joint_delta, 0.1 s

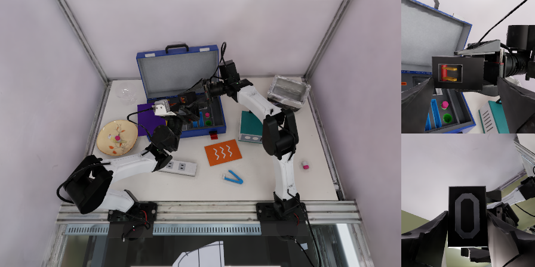R joints 25 124 107 -18 -67 93, 392 61 264, -9 97 -23, -57 -23 -79, 46. L joints -45 80 36 58 -33 -21, 351 74 275, 96 -18 21, -26 -84 48, 84. Camera -179 -3 962, 50 3 -86, 0 -100 -3

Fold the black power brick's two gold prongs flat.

R502499497501514503454 L490500499528526500499
